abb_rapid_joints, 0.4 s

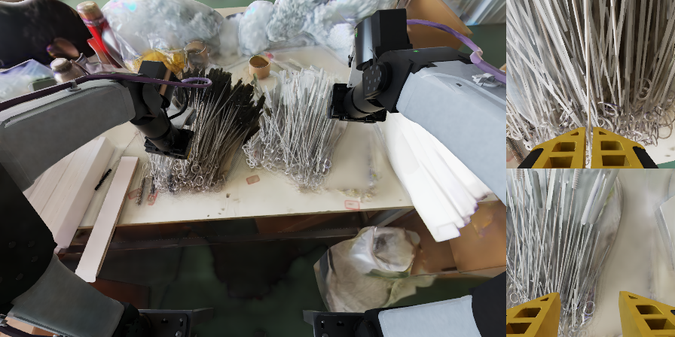R joints 5 96 80 -40 8 10, 434 -216 188, 57 -9 -81, -14 -99 1, 39. L joints -7 106 81 -54 0 5, 381 180 99, 19 -3 -98, -21 -98 -1, 1. Camera 62 -23 570, 50 4 -87, 1 -100 -4
T_ROB_R: MoveAbsJ [5.0,95.7,80.1,-39.6,7.7,10.5], vmax, fine, tool0;
T_ROB_R: g_MoveTo 39.0;
T_ROB_L: MoveAbsJ [-7.5,106.3,81.0,-54.0,0.2,4.9], vmax, fine, tool0;
T_ROB_L: g_MoveTo 0.9;

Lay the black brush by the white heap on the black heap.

T_ROB_R: g_MoveTo 39.7;
T_ROB_L: MoveAbsJ [-3.0,105.0,79.5,-46.9,-0.2,0.3], vmax, fine, tool0;
T_ROB_L: g_MoveTo 0.0;
